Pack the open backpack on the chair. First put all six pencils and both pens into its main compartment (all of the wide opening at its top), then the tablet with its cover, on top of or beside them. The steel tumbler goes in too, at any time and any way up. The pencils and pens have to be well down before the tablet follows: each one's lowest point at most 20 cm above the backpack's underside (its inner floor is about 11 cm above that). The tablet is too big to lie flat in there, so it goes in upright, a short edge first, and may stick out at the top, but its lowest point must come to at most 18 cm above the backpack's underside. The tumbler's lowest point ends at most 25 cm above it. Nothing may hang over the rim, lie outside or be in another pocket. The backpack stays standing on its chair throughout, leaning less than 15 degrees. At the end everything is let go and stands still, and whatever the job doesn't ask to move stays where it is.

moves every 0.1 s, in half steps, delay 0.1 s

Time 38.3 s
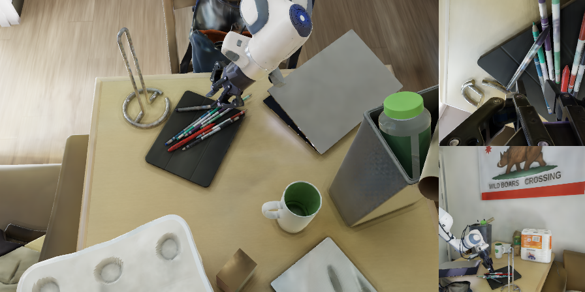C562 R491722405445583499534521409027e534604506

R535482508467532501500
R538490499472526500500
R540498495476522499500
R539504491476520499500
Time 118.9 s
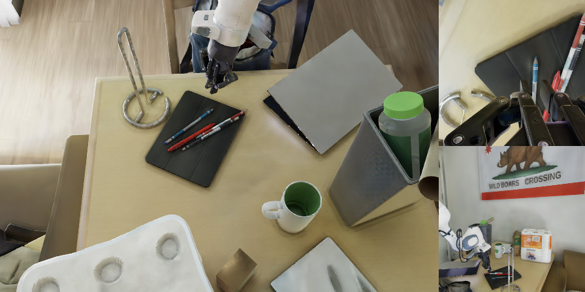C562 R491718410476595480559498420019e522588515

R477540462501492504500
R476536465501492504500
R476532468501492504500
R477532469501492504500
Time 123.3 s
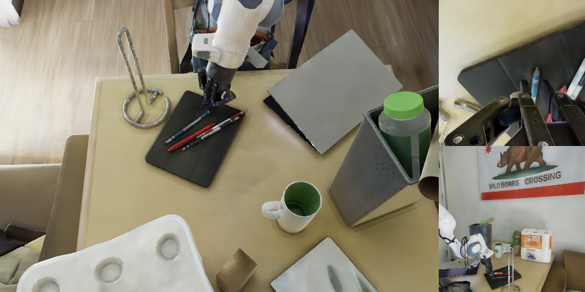C562 R489731406474594480564502423019e522598507

R496526483
R496526483
R496526483
R497522481
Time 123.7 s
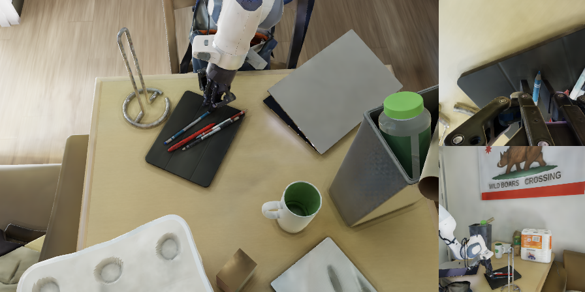C562 R489732406474594480564502423019e522599506

R496518480
R496516480
R496514480
R496514480
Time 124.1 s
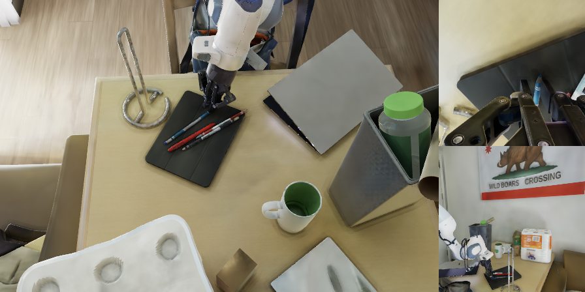C562 R489733406474594480564502423019e522600506

R495514481
R496510485
R494506489
R495500494
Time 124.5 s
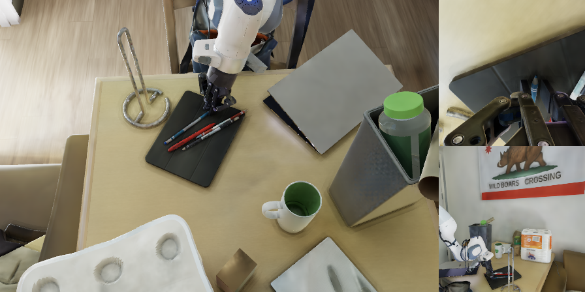C562 R489735404473594479564501423019e523602505

R495500497
hold
hold
hold
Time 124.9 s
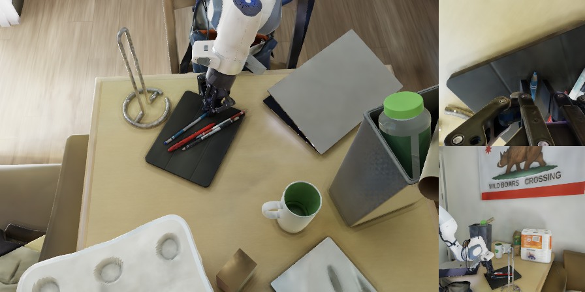C562 R488735403473594478564500423019e522602505

hold
hold
hold
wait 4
R503500503500498500481
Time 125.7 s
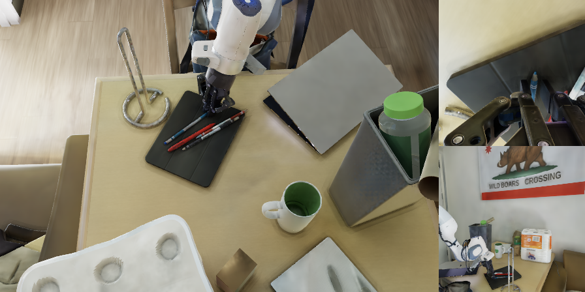C562 R488735403473594478563500423019e522602505

R503500503500498500481
R503500503500498500484
R504500502500498500494
R504500502500498500494
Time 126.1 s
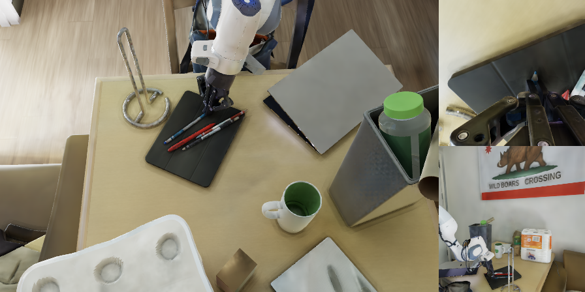C562 R488735403473594478563500423006e522602505

R504500502500498500494
R504500502
R504500502
R504500502
R504500502
R504484502
R504466502
R509436511502500499494
R512406521504504499494
R521402550512512495494
R531408581518520493494
R540422602522526492494
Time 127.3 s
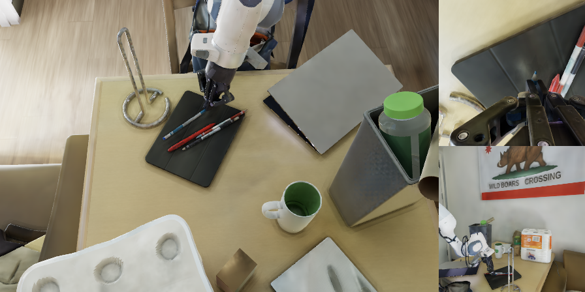C562 R488728403474594478562499422006e522598507

R534444588516522494494
R534450591516524494494
R532452595517528496494
R534446604521532493494
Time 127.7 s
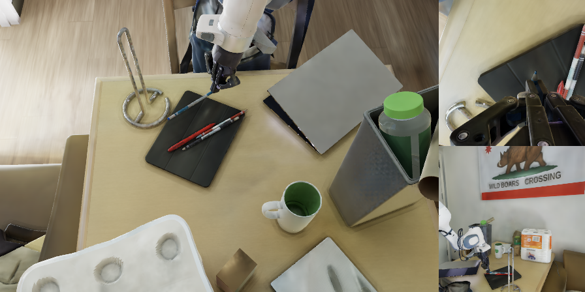C562 R494719413476596489554504416006e523589514

R529450585516526494494
R531446588516528494494
R533446593516530494494
R536442603518532493494
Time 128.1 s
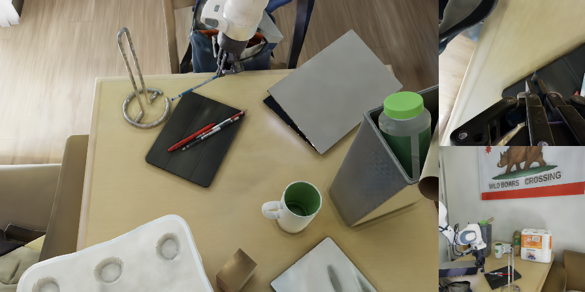C562 R498714423478598500544509411006e524583520

R529450585515526496494
R531448588516526494494
R533446593516530494494
R535446598518532493494
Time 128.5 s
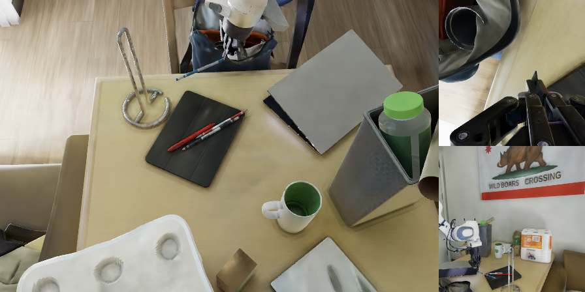C562 R502710432481598508535514407006e524579525

R529450585515526496494
R527454579513524497494
R523458572513522497494
R522464567510522497494
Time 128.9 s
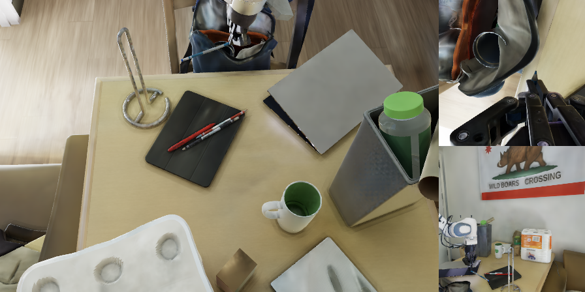C562 R506705441486598516525520405006e522575530

R519466560510518497494
R516470554509516498494
R512472549507514499494
R511474545507514499494
